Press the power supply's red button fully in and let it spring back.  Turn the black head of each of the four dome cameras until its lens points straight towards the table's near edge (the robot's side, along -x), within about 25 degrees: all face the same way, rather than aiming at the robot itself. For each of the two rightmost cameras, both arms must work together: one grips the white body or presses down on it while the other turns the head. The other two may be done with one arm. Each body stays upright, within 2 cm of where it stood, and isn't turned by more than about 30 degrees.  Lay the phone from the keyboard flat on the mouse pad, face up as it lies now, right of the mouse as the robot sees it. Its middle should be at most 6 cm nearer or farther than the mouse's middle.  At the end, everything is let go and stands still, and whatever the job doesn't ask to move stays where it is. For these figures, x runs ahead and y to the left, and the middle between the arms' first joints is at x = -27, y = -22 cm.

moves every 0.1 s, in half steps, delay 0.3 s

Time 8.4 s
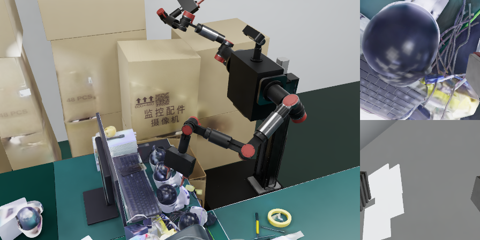C535 R540635820582445518450447568070e507665745 L493788534480598492581512443072e575733526

R495502496
hold
hold
hold
L489514490
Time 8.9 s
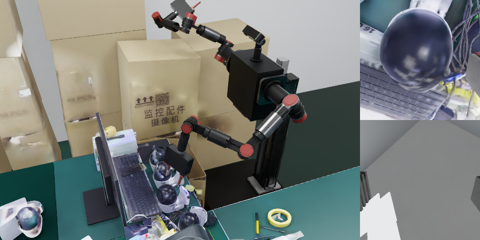C535 R531640817579452538439446559070e511663731 L491788537478597492572511431072e574734528

L476528479499502502500
L478532479
L481532483
R476516496494482506500 L486528491
R453532490488466511500 L492524497
R425546471483446517500 L496520499
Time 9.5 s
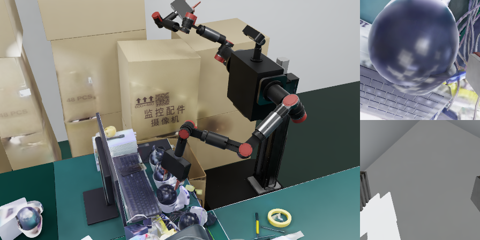C535 R531640817579452538439446559070e512663729 L488793533478597492571511430072e573734529

R405558458479432522500 L498516499
R399560443479428524500 L502514501
R401558433476428525500 L506514502
R403558425474432527500 L504512501501490498500
R405558422473434529500 L504510501503478497500e493510519
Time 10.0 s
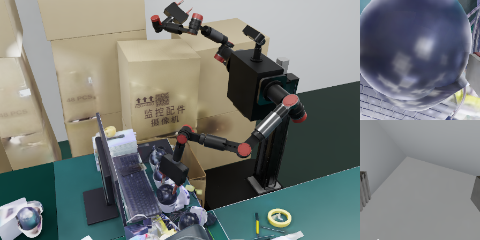C535 R516650812563468571427444540070e521660714 L486798532477597492571511431072e572735531

R408556419470438530500 L503506503506458496500e486506529
R414552419468442529500 L503506503508442494500
R414552414463446532500 L502504505510440495500
R414552408459448532500 L502504505512438496500
R420546397460450530500e573464522 L503504503514440496500
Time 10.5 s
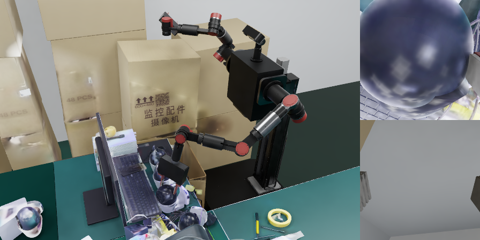C535 R489666792510501600428431508070e549654696 L486799532480597490583512445072e570736534

R427540389458452530500e565462532 L503504503516440497500
R438532387461458526500 L503504503515440499500
R448526384464462523500 L503504503515440501500
R458524379465464521500 L504504501516440503500
R464520373467466522500 L504504501515440505500
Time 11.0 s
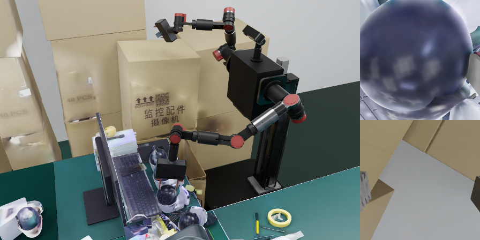C535 R465681762453534582450414508070e570646699 L485799534488599495599513509073e565732542

R470518368468466518500 L506506500513438507500e516540502
R472518363469466516500e526486522 L506506500511438506500e518546504
R480530372470470513500e515488518 L508508501511440506500
R489544381474472508500 L508508501508440507500
R496566392474476501500 L508508503506440506500
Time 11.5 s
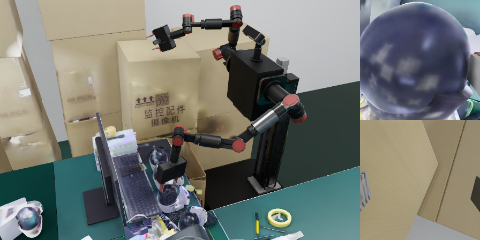C535 R455687727423543547463410522070e581643702 L485799534482598500575513564073e567737542

R499586400476480496500 L508506503506440506500
R505598408477482494494 L506506502502438505500
R507602413476482489494 L506508502501438504500
R512604411477482488488e454498498 L505506504501440503500
R515606410477482488490 L507508505502440501500
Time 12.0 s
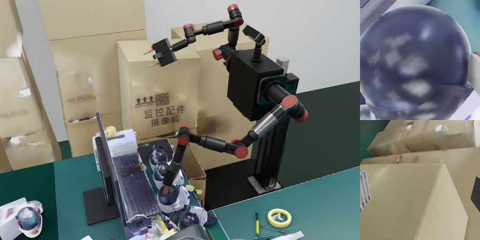C535 R452702699414548518460415534070e582642703 L485799533474597496530512595073e571747544

R518598407477482488487 L505506504500438500500
R523590406477484488490 L505506504501438498500
R528586404477484488488 L507506505504438495500
R530582403477484488491 L505504504505436493500
R534580399478484486487 L504504506504452495500
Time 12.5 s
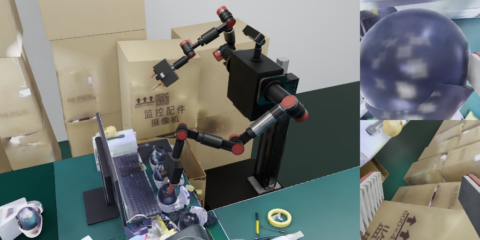C535 R456729674419558491445429544053e570643701 L484799534476595482470511595073e569749553

R537584396476484483490 L504504506503470497500
R539582395476486485487 L506482502503484497500
R542580394476486485490 L503456503
R546576395476484485488 L494436523499514497500
R547574398476486485491 L484424545499530497500
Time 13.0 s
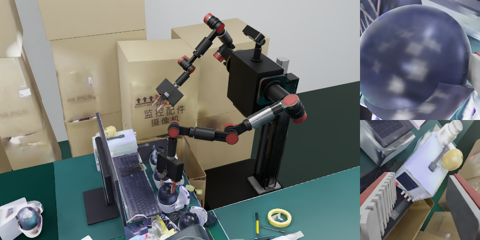C535 R465752647431564466429448548035e554649697 L484799533489596476431510571073e562738559

R553572398477486488488 L475442576499548496500
R560570398477484488491 L471462600499562496500
R565570402477484488492e442584484 L471480604499564497500
R566568409477486488494e448592484 L473494599497562497500
R571570413475488487493 L476504587497554497500
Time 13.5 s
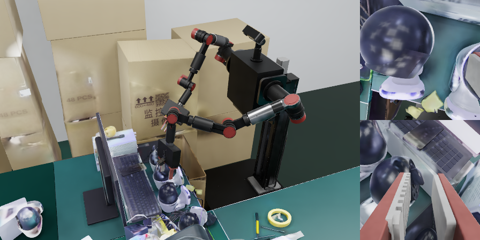C535 R477772618445561443417470548015e538665691 L483785543490597479446512584072e559731562

R574570412474488489500 L478510575496546499500
R567568426476490489500 L482510562498538499500
R557564440475494491500 L486508550498530499500
R536556460480498495500e487608502 L491506537498522499500
R519548475484500498500e488594509 L491504531498518499500
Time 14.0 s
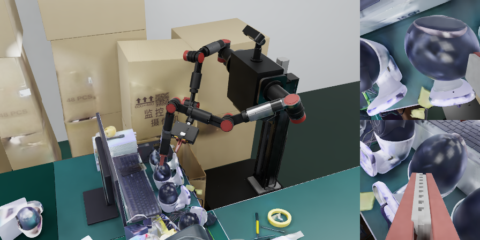C535 R497791590461548421409492540000e527693685 L476785570482597485503516599072e558728572

R504526489490500499500 L497502516498510499500
R503508499
hold
hold
hold
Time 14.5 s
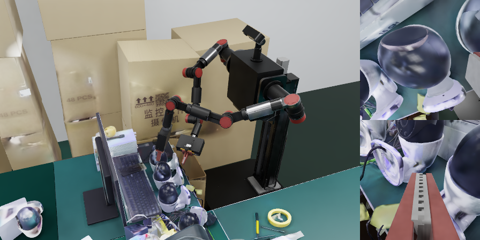C535 R504802581465537414408500538000e525716685 L474786578479597487519517597072e557727576

hold
R484516498500504500500 L506520496
R466532499502506501500 L514538490
R475538491 L514544490
R488536479 L510540491
R495528483 L503532492
R498520493 L498528495
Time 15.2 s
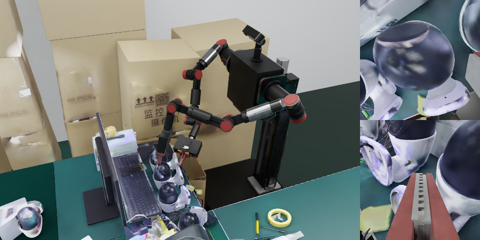C535 R499805580462537415409500541000e525720686 L475790577479597487519518597072e558732575

R497518497 L496518499
R497518497 L498514499
R497516497 L500512500
R498518499 L504512501
R500512500 L506510502500512500500
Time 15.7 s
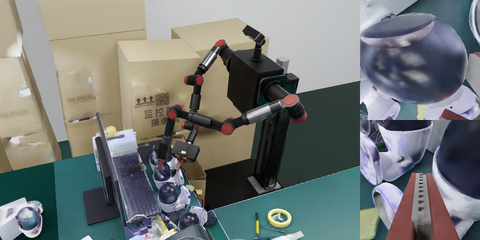C535 R496810577461536415409500542000e527728686 L476797576480597486519517597072e560735574

R504506501 L506508502500524500500
R506506502 L506506502499544497500
R504506501e494506506 L508504501498560495500
R503506503e493508508 L511504500498562493500
R503508503 L511504500496564492500
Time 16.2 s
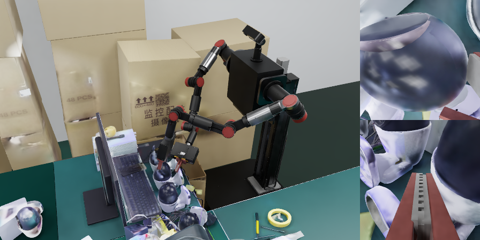C535 R495811576461535415409500542000e528732687 L476799576477597489534518592072e561739572

R504506501 L509502499496564494500
R503506503 L509502499494564494500
R503506503 L508502496491562495500
R504506501 L508502496491562497500
R504506501 L508504496491564497500
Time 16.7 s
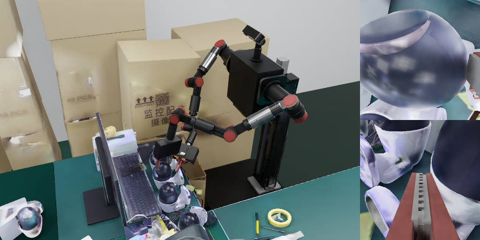C535 R495811576461535415409500542000e527732688 L478799576479598498582518554072e562740565

R503508503 L506502494490562499500
R504506501 L506502494489562500500
R504506501 L506504494489564500500
R503508503 L505502493490564503500
R503506503 L505502493490562503500
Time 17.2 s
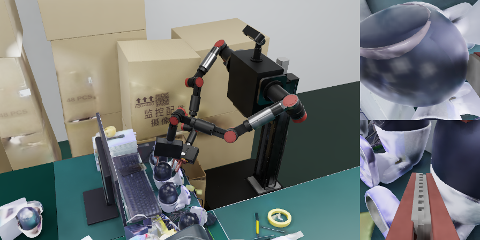C535 R495811576461535415409500542000e527732688 L480799575481598500598519494072e562738560

R504506501 L503504492492562504500e509510482
R504506501 L503502492494564504500
R505506504 L503502492494564504500
R503506503 L501502492496564505500
R504506501 L499502491498564506500
